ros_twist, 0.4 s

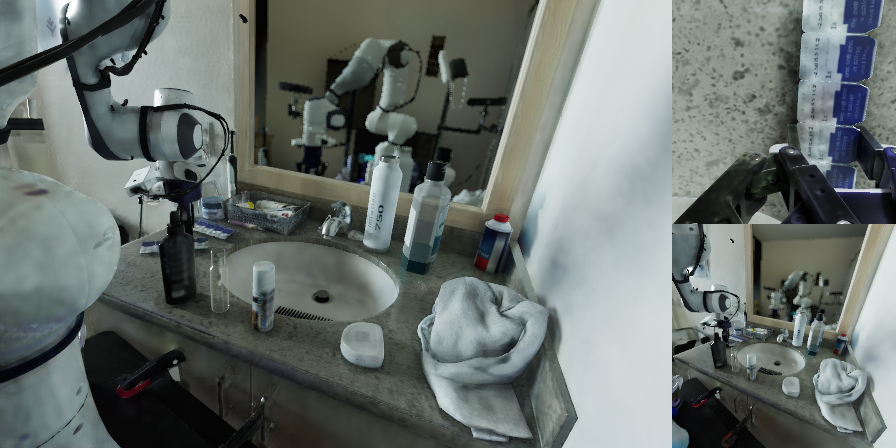R 396 299 13, 0 0 -100, 60 80 0, 44. Camera -43 -355 389, 81 46 -38, 53 -85 10

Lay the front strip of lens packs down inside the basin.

twist: {linear: {x: 0.007, y: -0.078, z: 0.077}, angular: {x: 0.01, y: 0.01, z: 0.00}}
gripper: {position: 0.004}
